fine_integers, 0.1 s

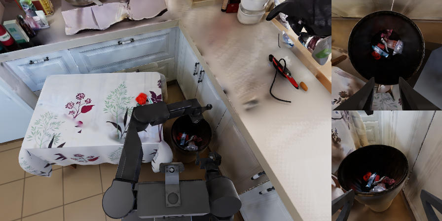R 286 -231 -77, 94 2 -34, 3 -100 1, 99. L 478 -177 -1, 5 -15 -99, -95 -32 0, 36. Camera -103 35 1054, 52 -2 -85, -3 -100 1
28568,-23111,-7654,-25672,-445,-18041,9923,47778,-17651,-69,24672,-17764,1931,3613

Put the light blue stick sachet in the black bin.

28555,-23090,-7677,-25683,-451,-18031,9923,47869,-16361,718,24185,-18448,1813,4810
